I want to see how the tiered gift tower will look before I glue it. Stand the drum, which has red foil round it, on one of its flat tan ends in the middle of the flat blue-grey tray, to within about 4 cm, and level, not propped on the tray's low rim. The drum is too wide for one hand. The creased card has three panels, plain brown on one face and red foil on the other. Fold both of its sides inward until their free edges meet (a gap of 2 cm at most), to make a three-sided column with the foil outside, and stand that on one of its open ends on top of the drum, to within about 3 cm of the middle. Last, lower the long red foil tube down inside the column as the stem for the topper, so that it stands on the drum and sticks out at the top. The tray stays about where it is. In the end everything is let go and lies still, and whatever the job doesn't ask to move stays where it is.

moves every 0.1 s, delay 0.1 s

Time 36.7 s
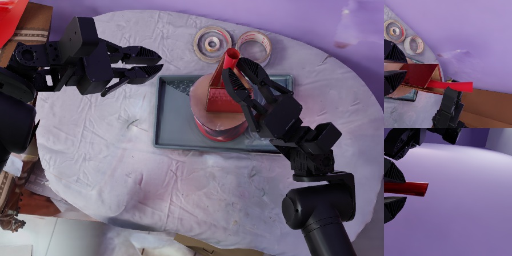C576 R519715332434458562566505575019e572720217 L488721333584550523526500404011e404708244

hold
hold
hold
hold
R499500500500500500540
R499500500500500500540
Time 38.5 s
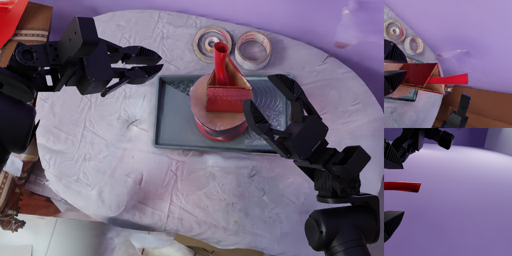C576 R532715321434458562567505574060e581718207 L488721333584550523526500404011e404708244

R507498491
R498497498
R499497499
R499497499
R499498499
hold
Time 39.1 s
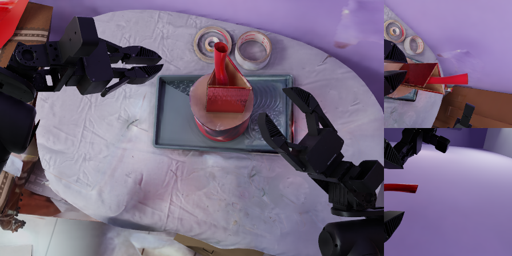C576 R536714316434458562566505575060e586717201 L488721333584550523526500404011e404708244

hold
hold
hold
hold
hold
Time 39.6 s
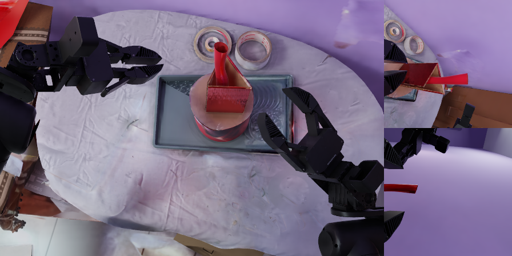C576 R536714316434458562566505575060e586717201 L488721333584550523526500404011e404708244

hold
hold
hold
hold
hold
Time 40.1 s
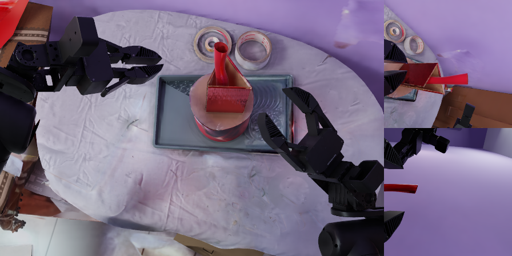C576 R536714316434458562566505575060e586717201 L488721333584550523526500404011e404708244

hold
hold
hold
hold
hold
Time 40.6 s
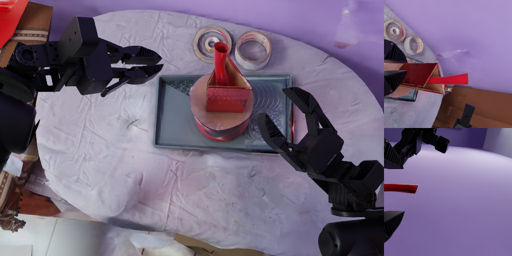C576 R536714316434458562566505575060e586717201 L488721333584550523526500404011e404708244

done
